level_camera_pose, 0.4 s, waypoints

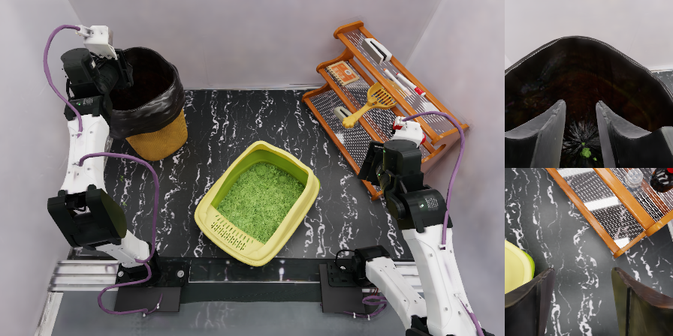R 316 683 404, 19 53 83, 97 0 -23, 55. L -361 591 670, 7 19 98, 100 1 -7, 31. Camera 956, -1 86 50, 100 1 0
R579671351519553583597500477055 L410648418507519598600501493031

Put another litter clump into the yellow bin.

R579671351519553583597500478056 L429647407525523594597501474038
